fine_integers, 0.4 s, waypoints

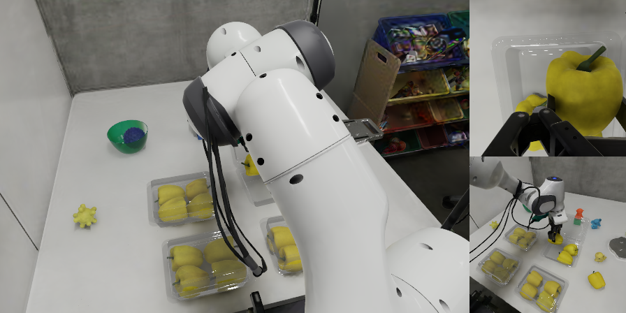R 662 -75 122, -1 0 -100, 100 -2 -1, 64. Camera -112 214 860, 73 -19 -66, -26 -97 0
66243,-7537,12162,-22335,-22001,164,6359

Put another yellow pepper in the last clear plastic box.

66924,-7568,6229,-22620,-21773,-22,3471
